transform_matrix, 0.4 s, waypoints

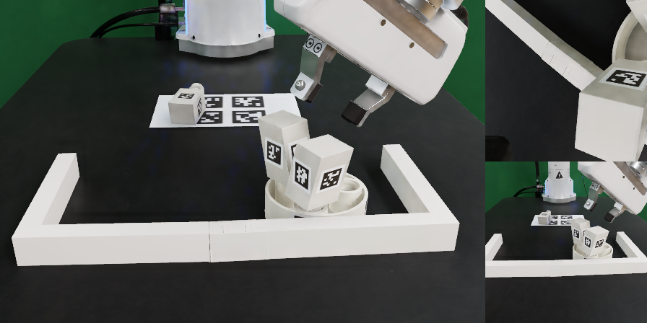R 644 46 138, 12 -53 -84, -45 72 -52, 53. Camera 1094 -73 305, -89 8 -44, 10 100 -1
matrix: -0.887 -0.447 0.120 0.644 -0.437 0.725 -0.532 0.046 0.151 -0.525 -0.838 0.138; gripper: 0.053

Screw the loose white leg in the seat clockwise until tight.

matrix: -0.583 -0.806 0.100 0.642 -0.746 0.483 -0.458 0.043 0.321 -0.342 -0.883 0.135; gripper: 0.055
